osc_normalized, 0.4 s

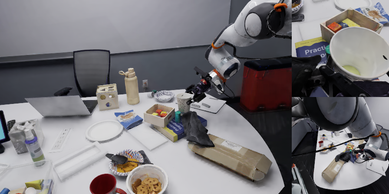R 703 -104 146, 36 78 -52, 92 -40 3, 81. Camera 14 595 618, 77 -49 -41, -57 -82 -8

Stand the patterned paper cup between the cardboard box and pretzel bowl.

[0.000, -0.001, 0.349, -0.001, 0.007, 0.003, -0.83]
